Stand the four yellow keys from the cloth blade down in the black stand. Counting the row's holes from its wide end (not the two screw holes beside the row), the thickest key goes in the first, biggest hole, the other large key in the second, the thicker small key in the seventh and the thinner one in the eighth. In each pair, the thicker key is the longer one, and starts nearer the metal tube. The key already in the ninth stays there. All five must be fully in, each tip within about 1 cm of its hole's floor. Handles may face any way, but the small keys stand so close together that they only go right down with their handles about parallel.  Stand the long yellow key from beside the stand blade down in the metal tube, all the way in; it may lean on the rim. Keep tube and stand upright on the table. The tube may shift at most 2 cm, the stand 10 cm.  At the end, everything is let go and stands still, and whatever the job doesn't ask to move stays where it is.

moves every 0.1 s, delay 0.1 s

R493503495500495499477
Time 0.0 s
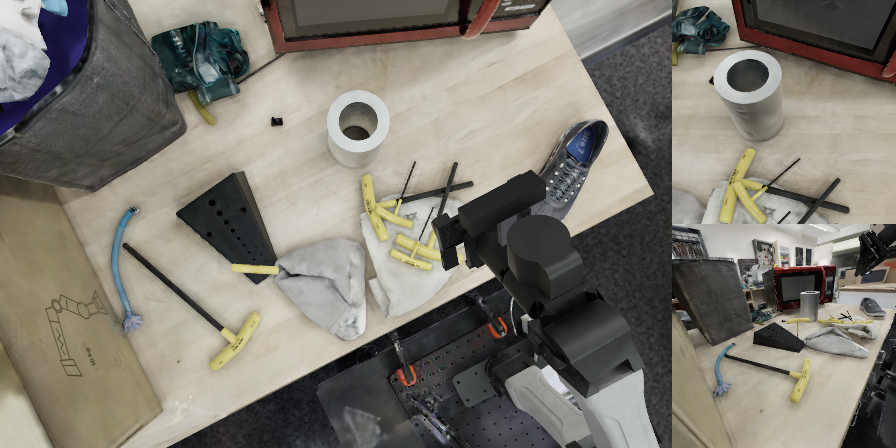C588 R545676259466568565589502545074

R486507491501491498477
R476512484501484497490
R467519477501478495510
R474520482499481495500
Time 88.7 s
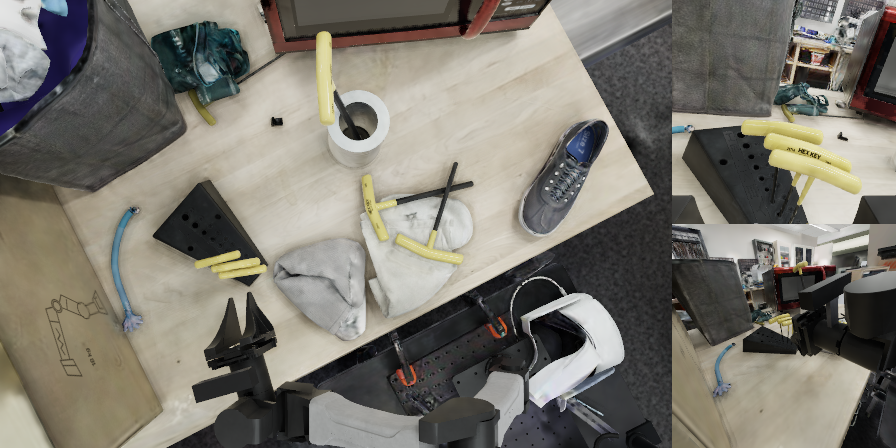C588 R462711226471511595593479531033

R551470511497493474500
R552469510497493474500
R553467509497492473500
R554466509498492473500
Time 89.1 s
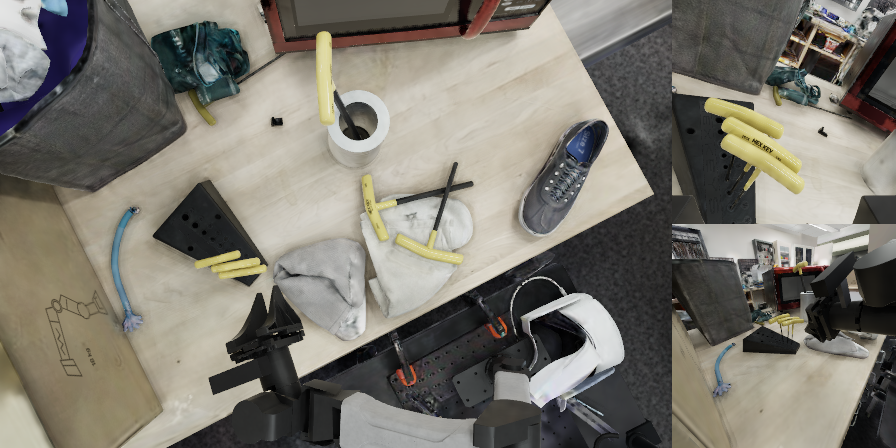C588 R476706229468525591581457541033

R556467510498492472500
R556470510498491471500
R556472511498491471500
R556474512497489472500
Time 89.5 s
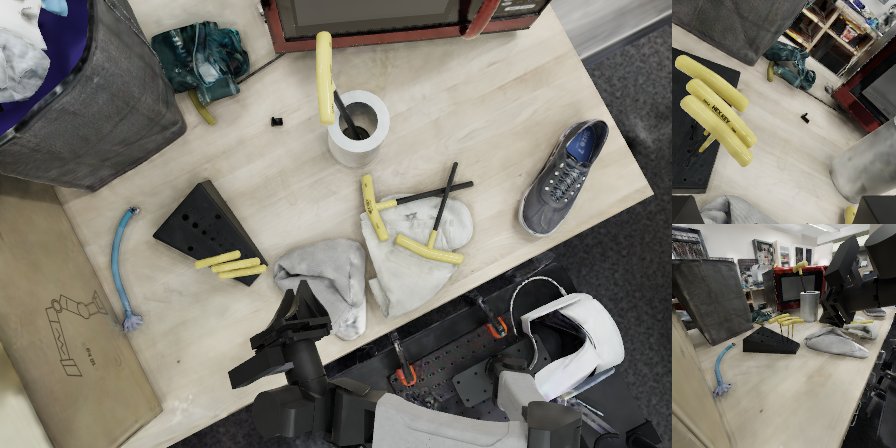C588 R490701232468538587564441549033

R555474513495489473500
R552476515493487474500
R549479517492486475500
R544479518490485478500
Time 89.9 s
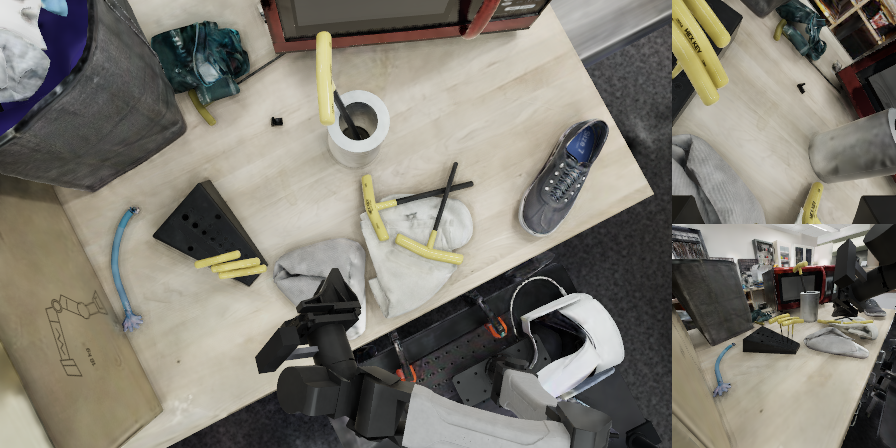C588 R504701237473555579541432561033

R539477519489484481500
R533476521487483485500
R530478521486482487500
R527481522485482488500
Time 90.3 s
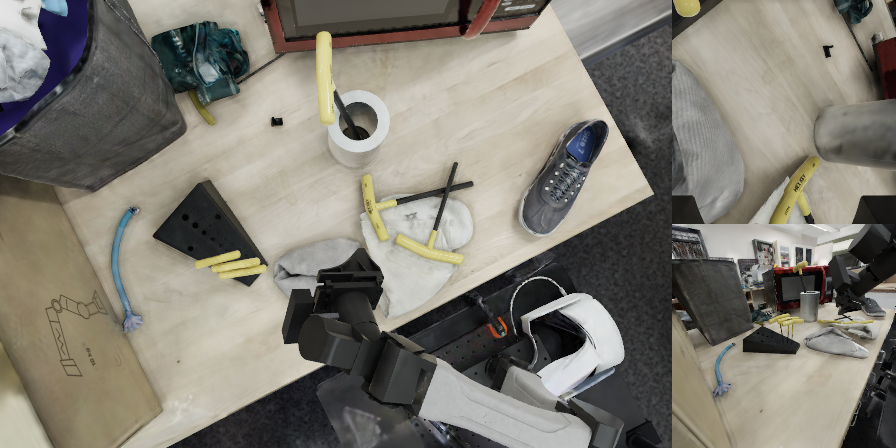C588 R513703244478571567523437574033

R524487521484481488500
R521494522482481487500
R521500522481480486500
R516496512487484489500
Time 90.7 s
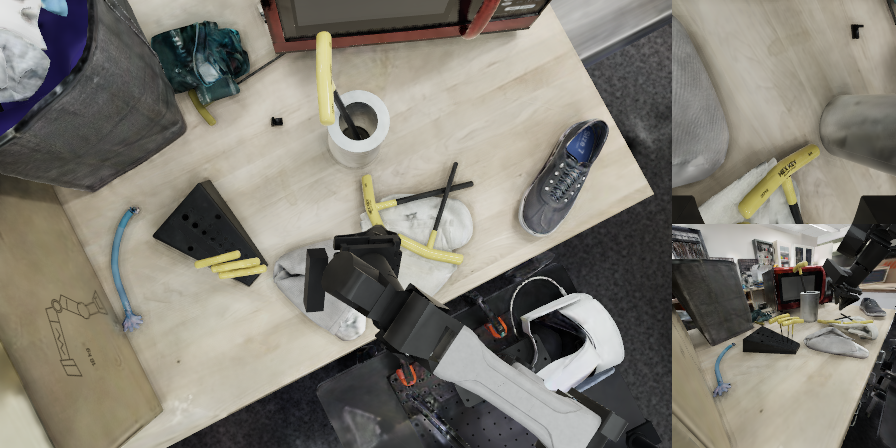C588 R521703253480585549508452587033

R515493509489484491500
R515489509491485492500
R513488513492486493500
R514487512496490495500
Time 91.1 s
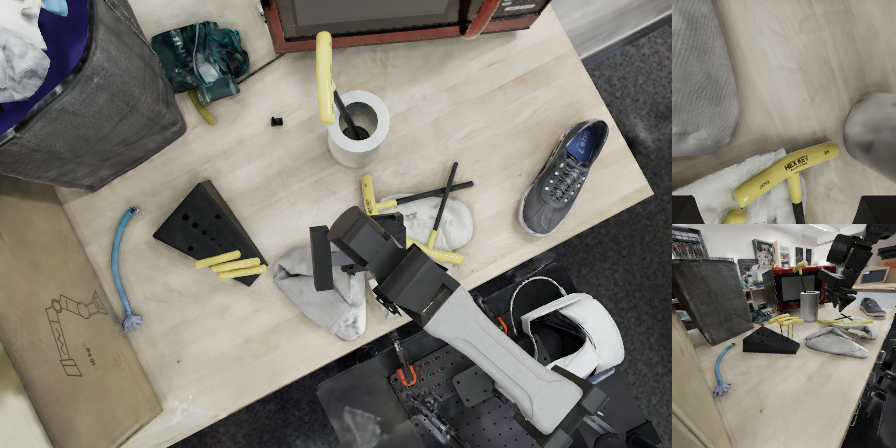C588 R525707259484594530493469595033

R514487509496491495500
R511485507497491495500
R509484510498491496500
R511485511499492496500
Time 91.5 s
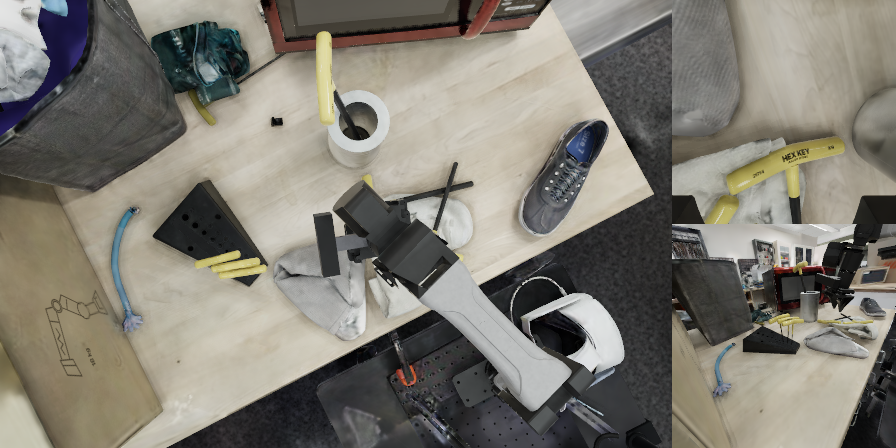C588 R527708261488597521487477596033

R511486509499493496500
R511485510500493497500
R510485510500493497500
R509484509501494498500
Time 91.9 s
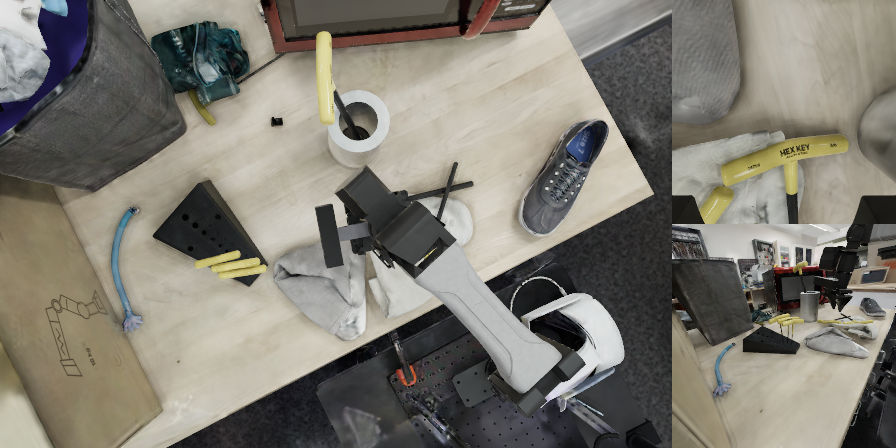C588 R529709263490598515483483597033

R507483507503495499500
R505482505504495500500
R504482505505496500500
R504481506505496501500
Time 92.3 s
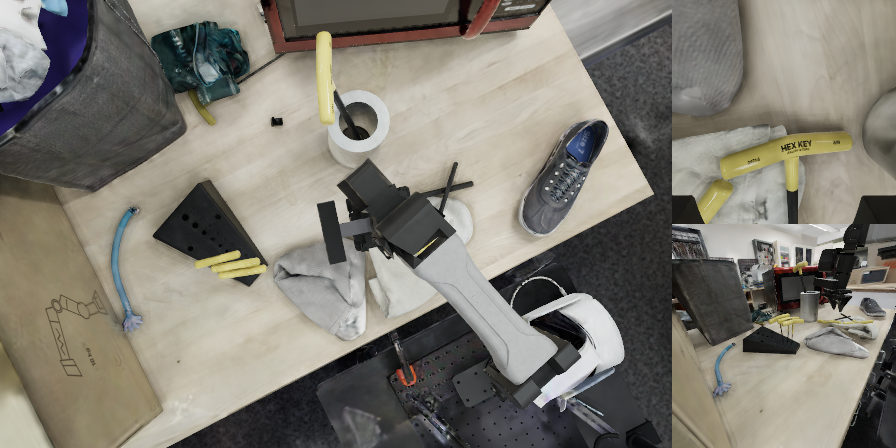C588 R530710263492599512481486597033

R503481506505497501500
R503483506505498501500
R504488504504499500500
R504493502
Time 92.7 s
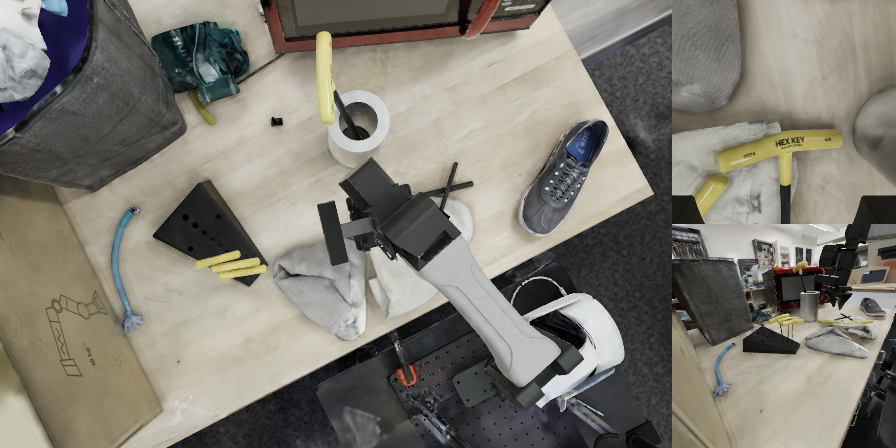C588 R529707264490599514479484596033

R504494501
R503494501
R502494501
R502494501
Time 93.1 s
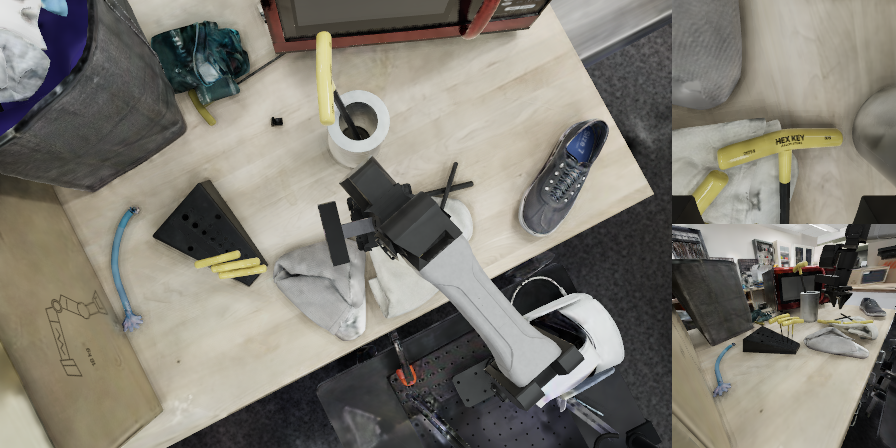C588 R530707264491599514478484596033

R501495500
R501495500
R500496500
R500498500
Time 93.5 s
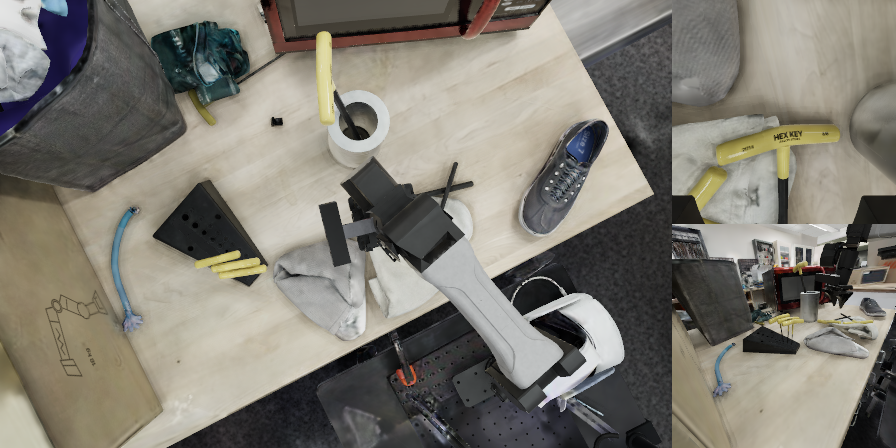C588 R530706265491598516478483596033

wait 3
R498512502499500500500
R497523504498500499500
R496535506497500499500
R494541509497500499500
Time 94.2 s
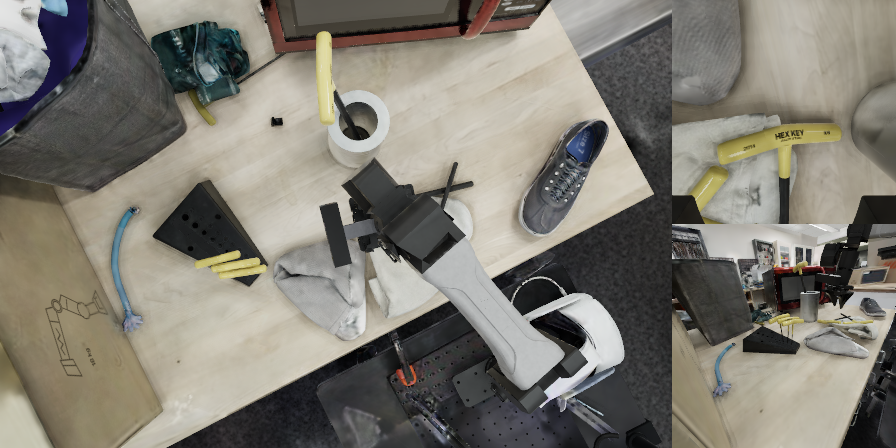C588 R531707264492599515478484596033

R492538511
R490535512499500501500
R490535511
R491535509
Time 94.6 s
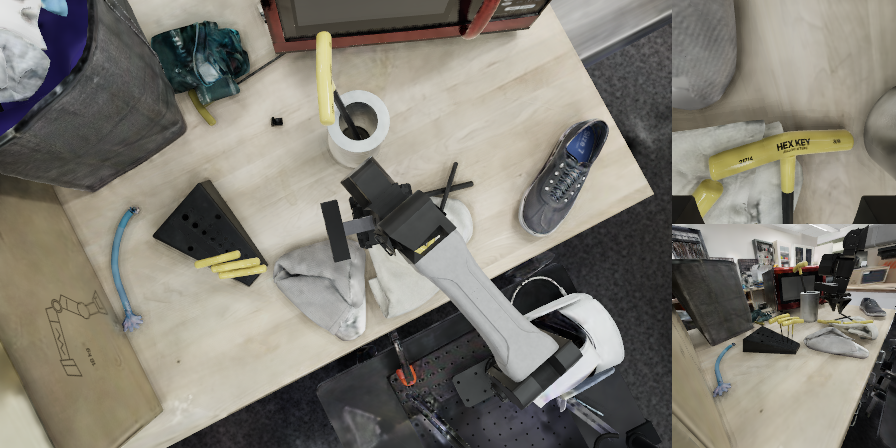C588 R531714266492599514479484596033

R492532507
R492530506
R492530506497499499500
R493532505497499499500
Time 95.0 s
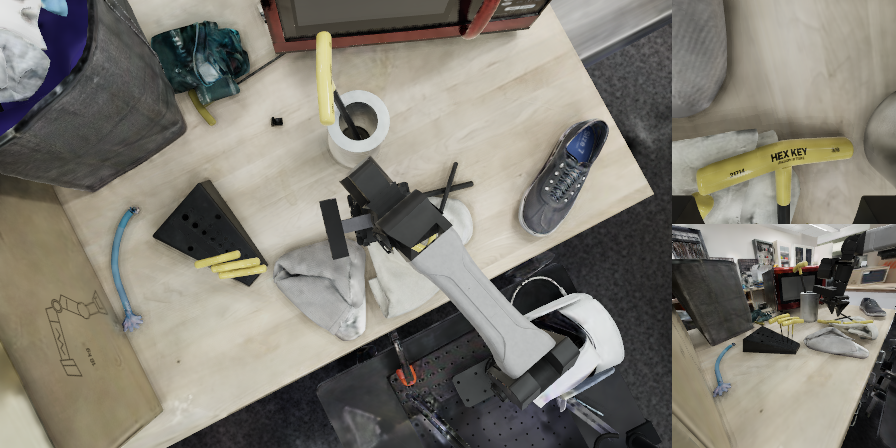C588 R530716267492598515479483596033

R494534505496499499500
R494535504496499499500
R494532504496499499500
R494529504497499499500
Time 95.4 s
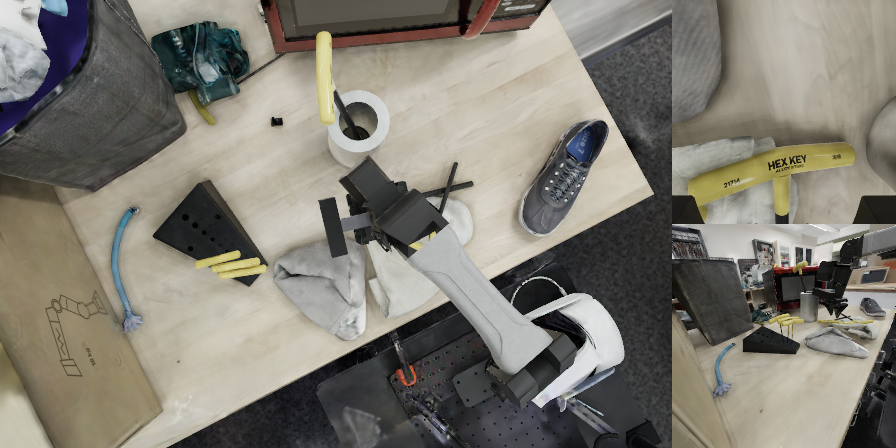C588 R530719267492599515479483596033

R494527503496499499500
R495526502496499499500
R495526502496499499500
R495525502496499499500
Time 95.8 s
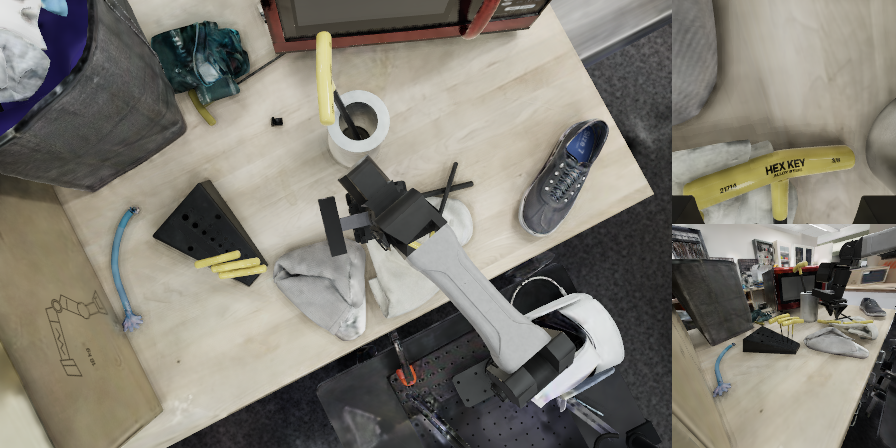C588 R530720267492598515479483596033

R496522501496499499500
R498514501
R498504500
R498503500
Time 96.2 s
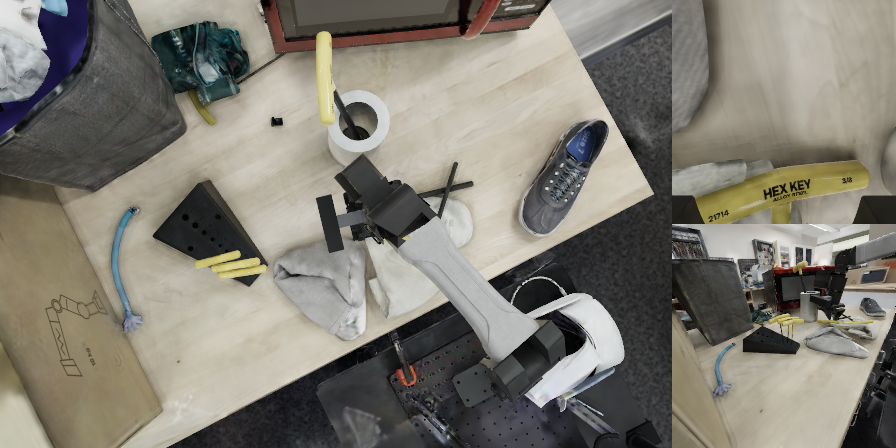C588 R529725268494599513478486597033

R498503500
R498503500500500501467
R498503500500500501467
R498502501500500500481
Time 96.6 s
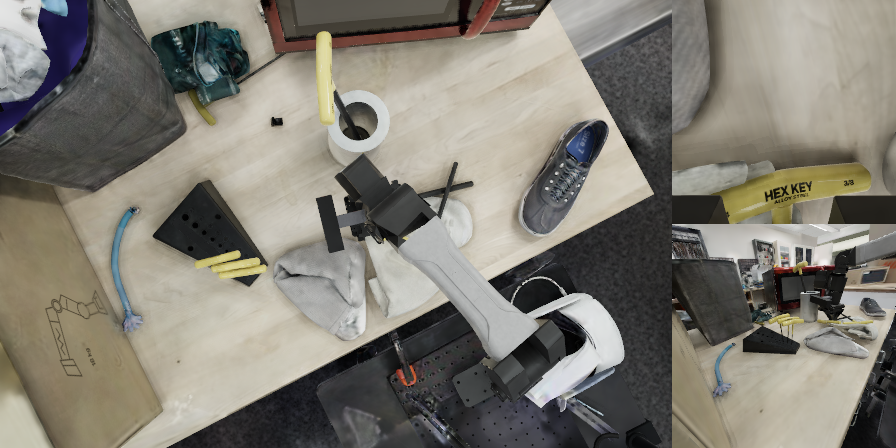C588 R529725268493599512478487597016

R498501501501500500488
R498501501501500500488
R498501502501500500488
R493494500500500504490
R488487499499500508490
R480480497498500513490
R471473495497500517490
R460468491497500519490
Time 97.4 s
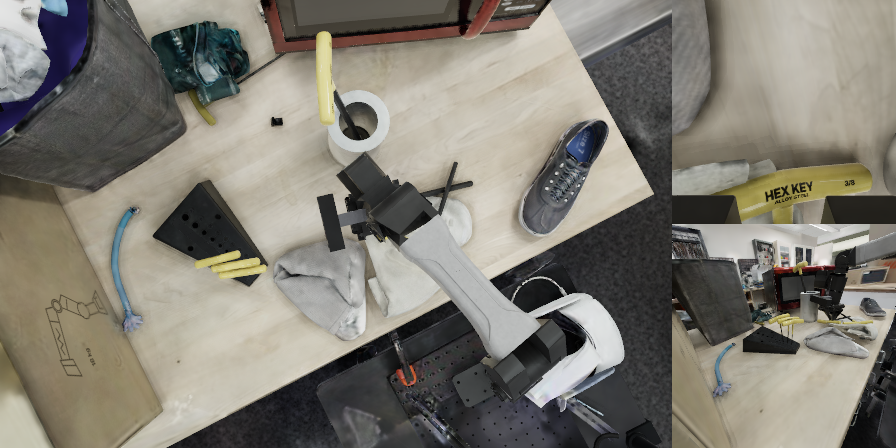C588 R528725268490599510479488597012

R455464489497500518490
R458457487496501518490
R463452484495501517490
R473441482494502518490
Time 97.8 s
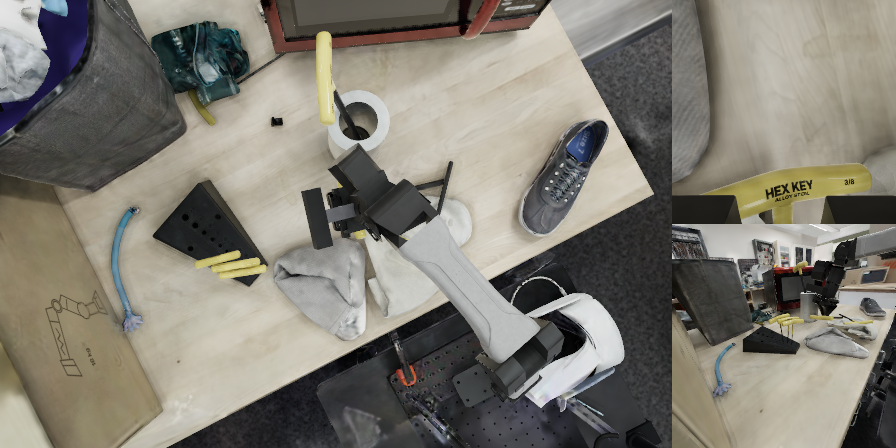C588 R515718268471595509480485597012

R483434481494503517490
R478434479500505517490
R470439477505507516490
R464445477509510516490
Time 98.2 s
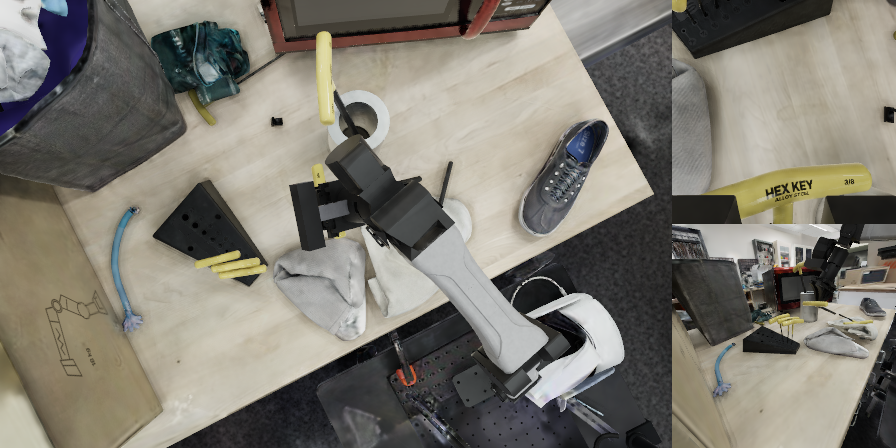C588 R506704268453588509485482597012

R454434479515511519490
R468436488516511517490
R472430494518513519490
R471428498520515521490
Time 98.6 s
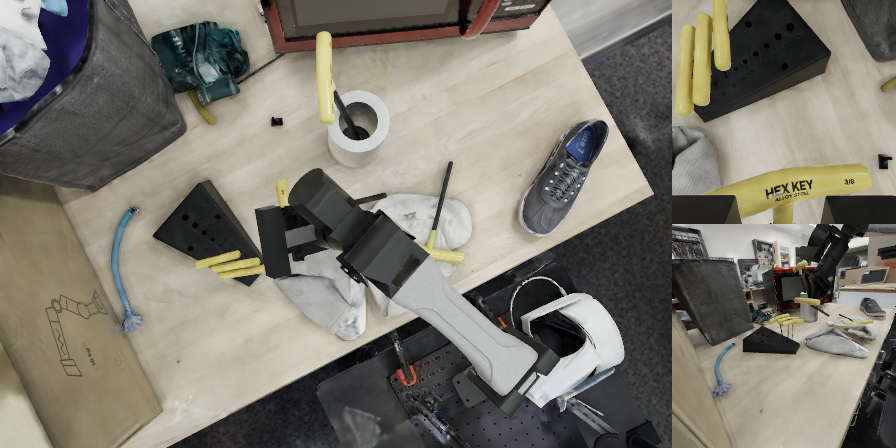C588 R489697260442580516491474596012

R466426499521517524490
R459424495520517526490
R472433495516513522490
R474433498514514525490
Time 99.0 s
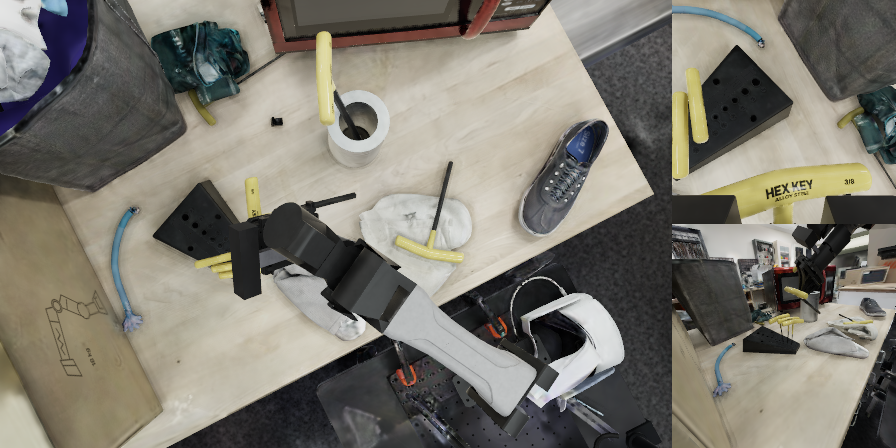C588 R476688259433567532504460591012

R474432500514515527490
R471431500513516531490
R467427496512515534490
R477432493510512529490
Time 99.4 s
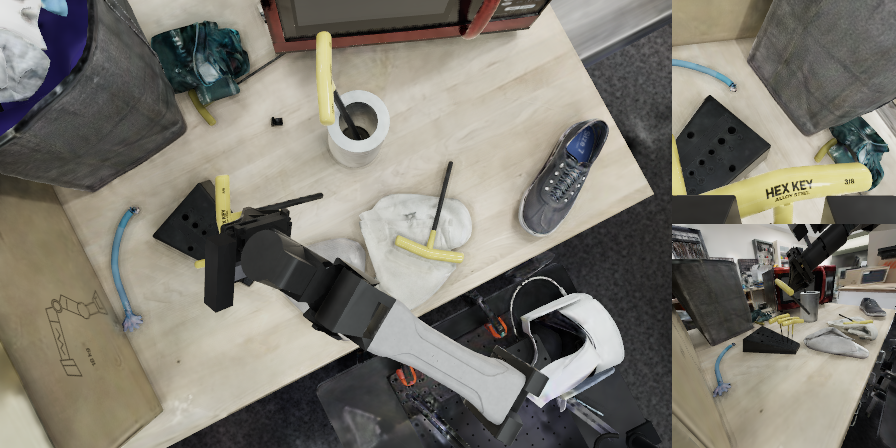C588 R466685260428554543518455587012

R478430494508512531490
R478431497508512533490
R473432496507512536490
R469434495506512537490
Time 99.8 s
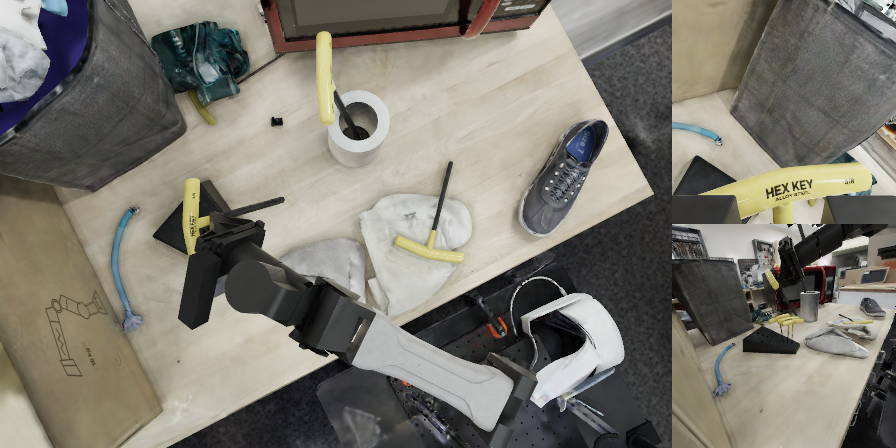C588 R456678258421536550533455583012

R466436492506511538490
R463444493505511537490
R467465494503510530490
R471481495501509524490
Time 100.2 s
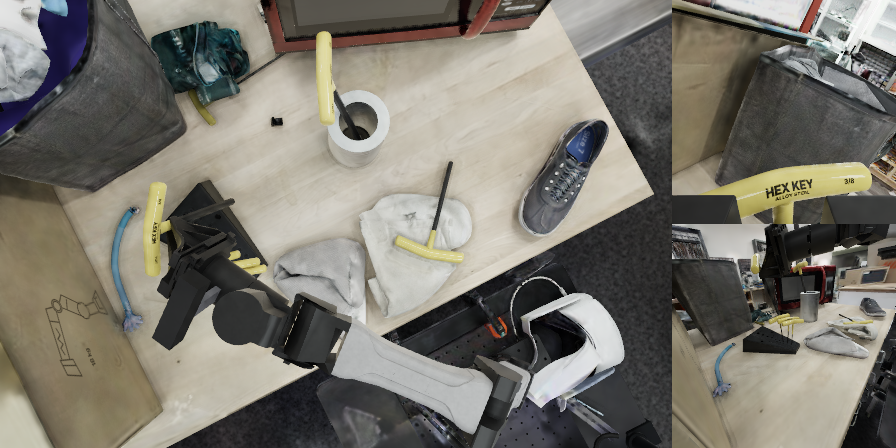C588 R443670256418510557549462578012

R480487495501508519490
R487484495501506516490
R493481495501505514490
R498475496501505513490
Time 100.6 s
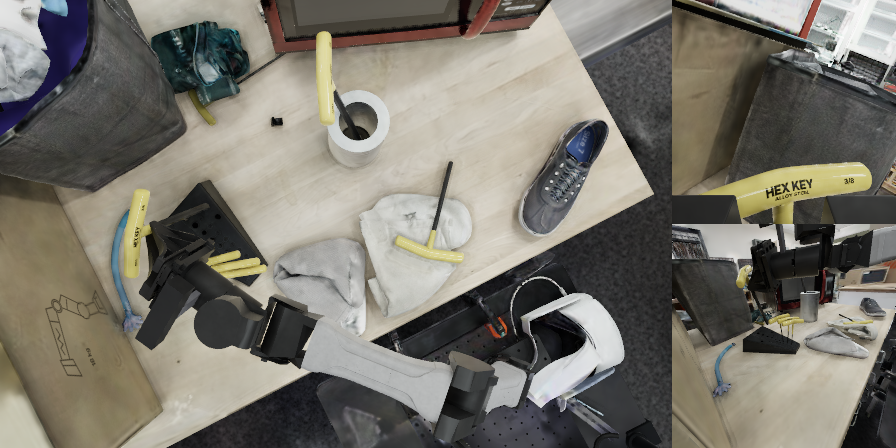C588 R434677255420503559555466576012

R498478496500504511490
R498482495500504509490
R497486493499503508490
R497488493499503507490
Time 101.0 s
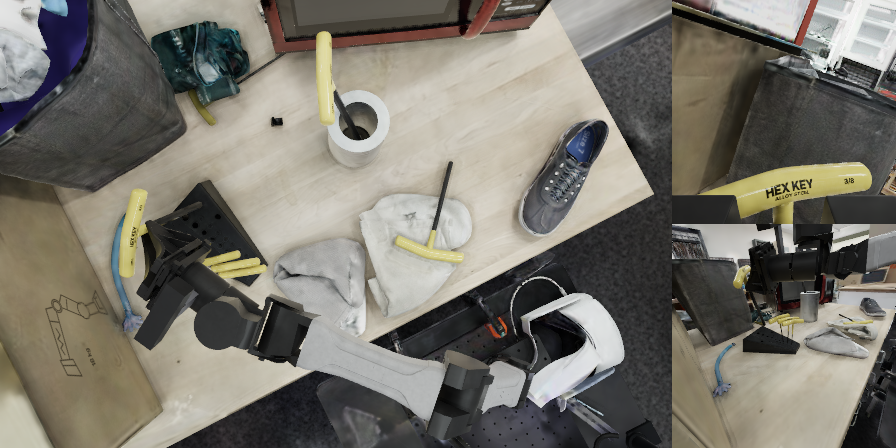C588 R432678255420499561557467575012

R497488492499503507490
R497487493499503507490
R497486494499503508490
R498485494499503507490
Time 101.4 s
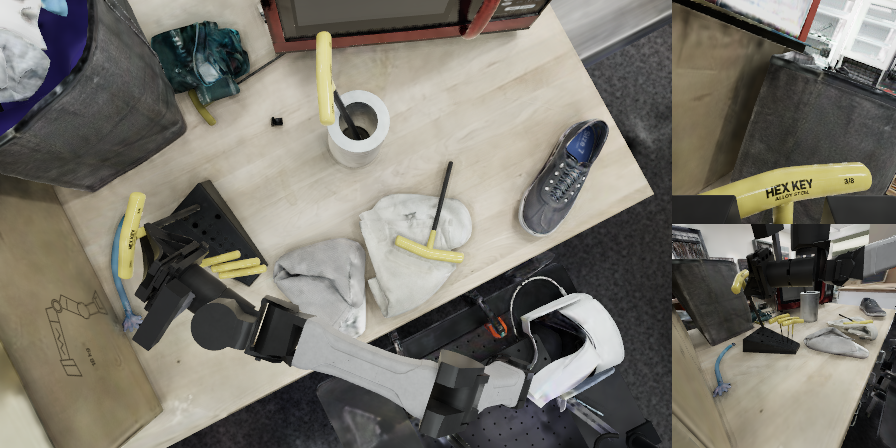C588 R431680254420499561557467575012

R500482495499503507490
R501480495499503507490
R502477495499503508490
R502477495499503508490
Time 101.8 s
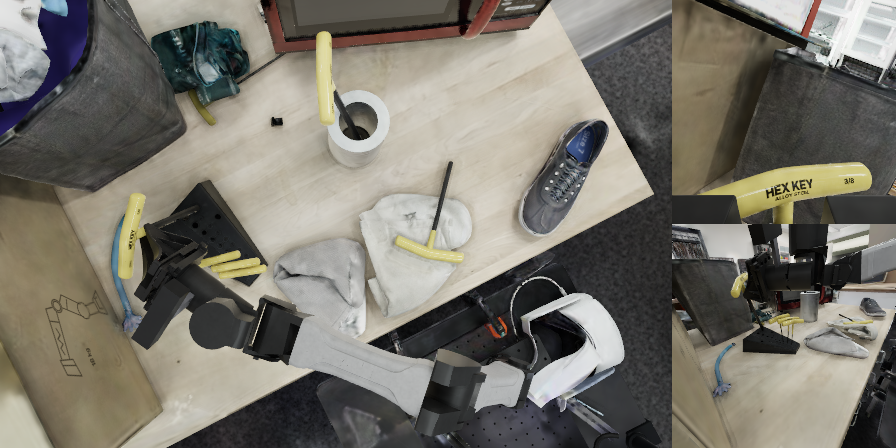C588 R430682254421500561557467575012

R502477494499502508490
R502478494499502507490
R502479495500502506490
R503481496500502505490
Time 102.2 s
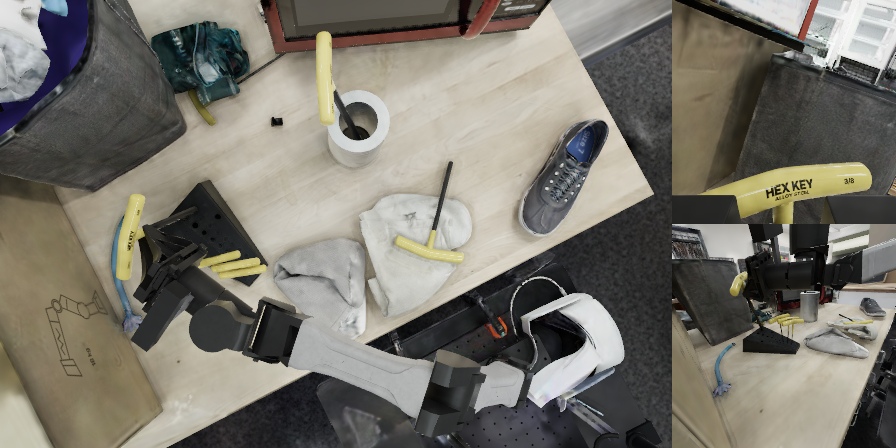C588 R430681253421498562559469574012

R503481499500501505490
R504483501501501504490
R504483502501500503490
R503484501
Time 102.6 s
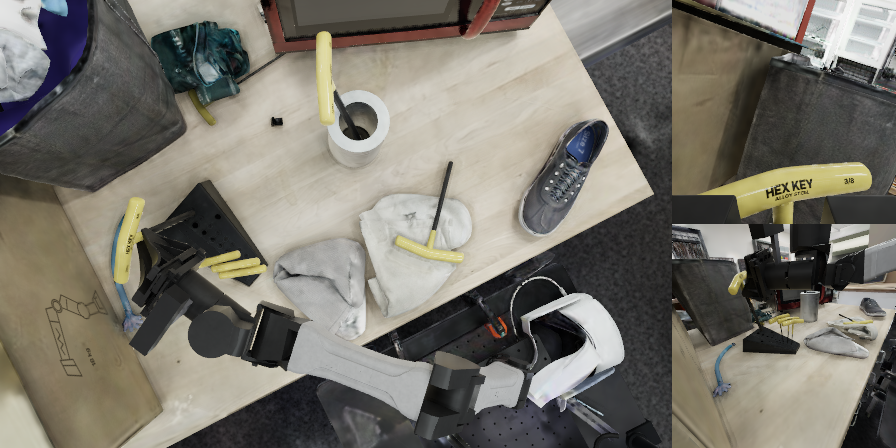C588 R430681252422497563561471574012

R503485501
R502486499
R502489499
R502492499
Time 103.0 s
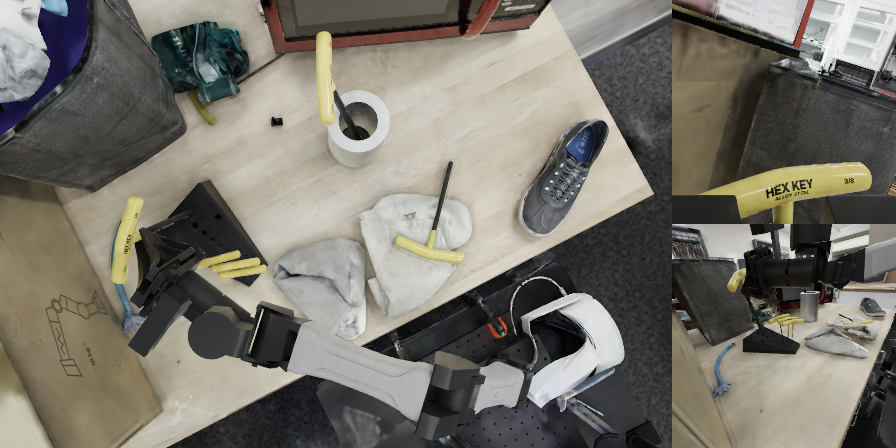C588 R430679253422496563561471574012

R502493499
R502493498
R502494498
R501497499
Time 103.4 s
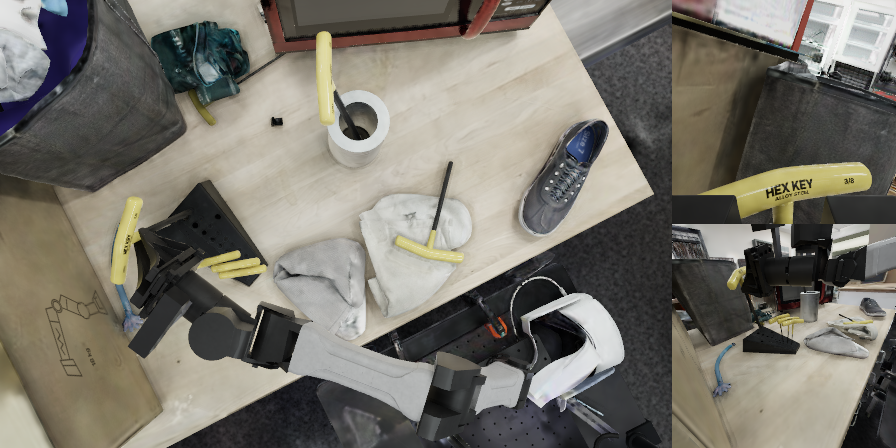C588 R430677252422495563561471574012

hold
R499505500
R499506500
R499506500
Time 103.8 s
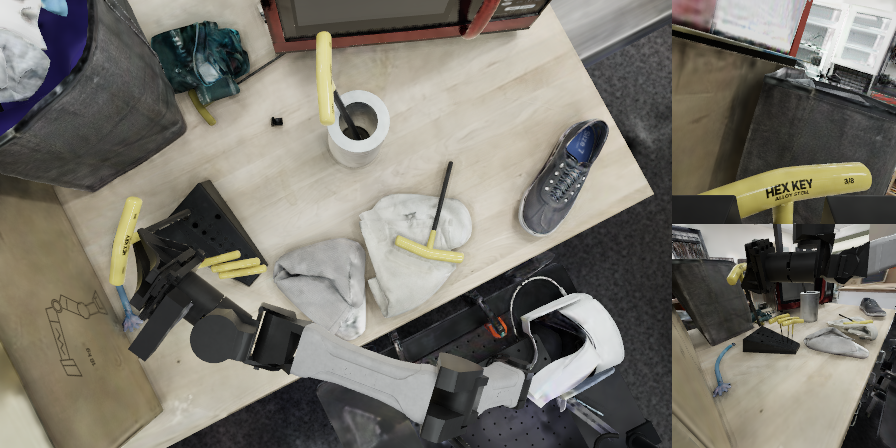C588 R430675252422494563561472574012

R499506500
R496509499
R494511498
R493513498
R492515499
R491517499
R489519498
R489521498
R489522498
R490523499
R490523500
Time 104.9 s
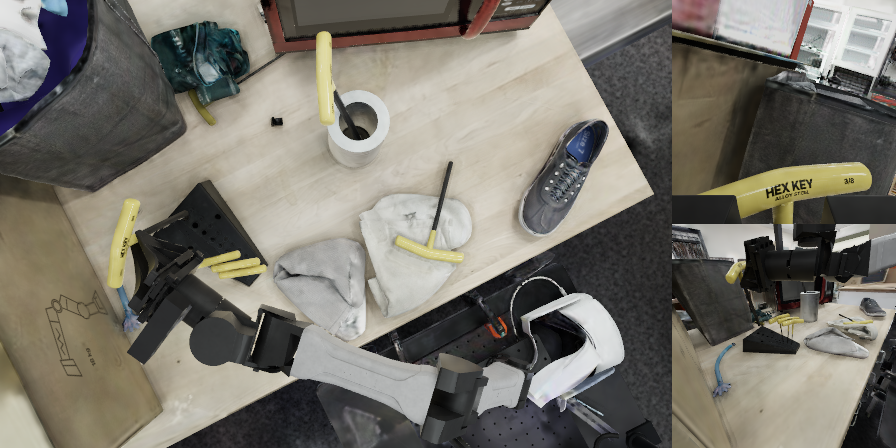C588 R430675251422493562561472574012

R491523501
R491523501
R491522501
R493519501
R497510501
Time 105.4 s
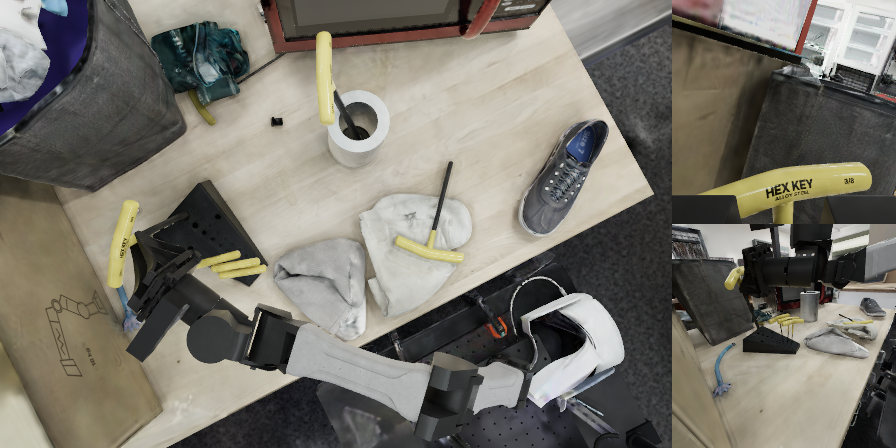C588 R428680251421495562560471574012

hold
R502494501
R502494502
R502495501
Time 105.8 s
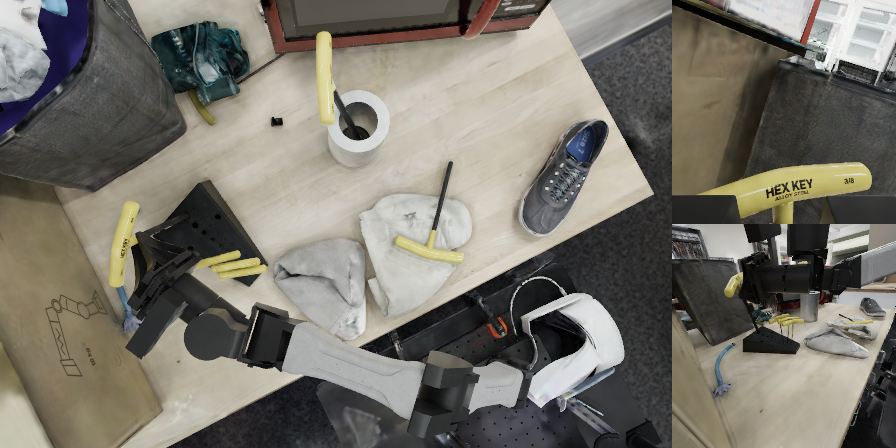C588 R427682251422496562560471574012

R502495501
R502496501
R501496500
R501496500
R500499500
R500503501
R500503501
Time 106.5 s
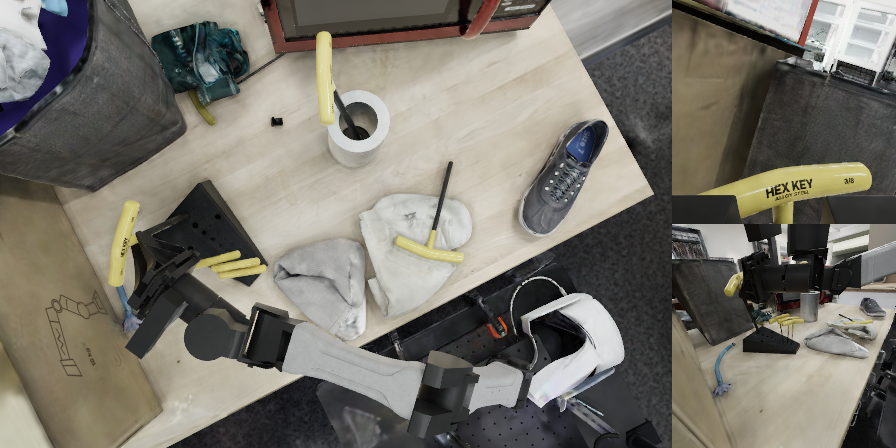C588 R427681251422495562561471574012

R499507501500500499490
R498512501499500497490
R498513501499500497490
R498512501499500497490
R498512501499500497490
R498512501499500497490
R498512501499500497490
R498512501499500497490
R498512501499500497490
R498512501499500497490
R499512501499500497490
